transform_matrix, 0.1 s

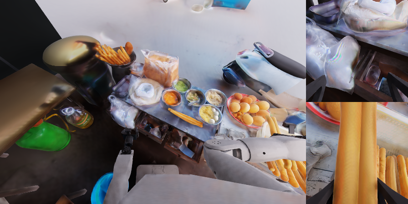R 317 -747 305, 35 -33 -88, -27 -93 24, 53. L 447 243 116, 94 0 -34, 0 -100 0, 89. Base. Camera 161 60 994, 53 0 -85, 0 -100 0
right matrix: 0.896 -0.275 0.350 0.317 -0.157 -0.931 -0.329 -0.747 0.416 0.239 -0.877 0.305; gripper: 0.053
left matrix: 0.339 0.002 0.941 0.447 0.002 -1.000 0.002 0.243 0.941 0.001 -0.339 0.116; gripper: 0.089
base: 0.000 0.000 0.000

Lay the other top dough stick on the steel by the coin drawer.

right matrix: 0.902 -0.144 0.407 0.340 -0.023 -0.957 -0.290 -0.730 0.431 0.252 -0.867 0.309; gripper: 0.051
left matrix: 0.339 0.003 0.941 0.447 0.002 -1.000 0.002 0.243 0.941 0.001 -0.339 0.116
base: 0.000 0.000 0.001
